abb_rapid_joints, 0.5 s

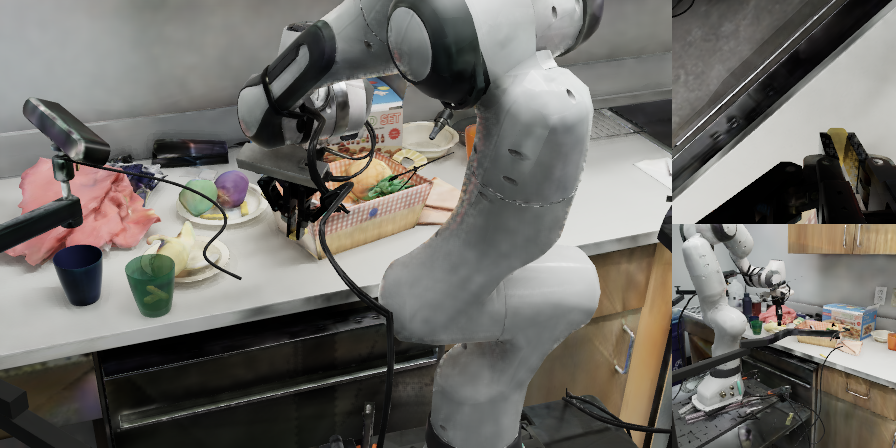R joints -6 -17 23 -148 10 139 48, 432 133 324, 9 5 -99, 60 79 10, 12. Camera -766 389 1016, 84 -23 -49, -26 -97 0
MoveAbsJ [-5.9,-16.8,22.6,-148.3,9.6,138.6,47.5], vmax, fine, tool0;
g_MoveTo 11.8;

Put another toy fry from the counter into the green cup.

MoveAbsJ [-3.9,-8.8,27.1,-137.9,17.2,131.1,63.6], vmax, fine, tool0;
g_MoveTo 0.1;
